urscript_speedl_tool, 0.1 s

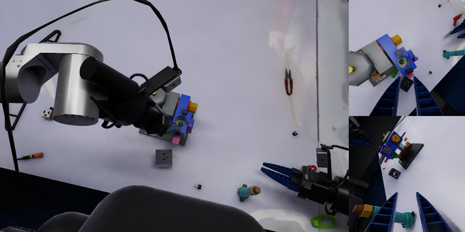R 264 690 110, -87 26 43, 46 75 48, 35. L -16 573 212, 49 86 9, 61 -27 -74, 25. Camera 776, 0 93 37, 100 0 0

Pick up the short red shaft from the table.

speedl(in_tool([-0.017, 0.030, -0.064, -0.18, 0.06, -0.11]), a=5) # right
rq_move(166) # right
speedl(in_tool([0.022, 0.024, -0.003, 0.02, -0.11, -0.07]), a=5) # left
rq_move(191) # left
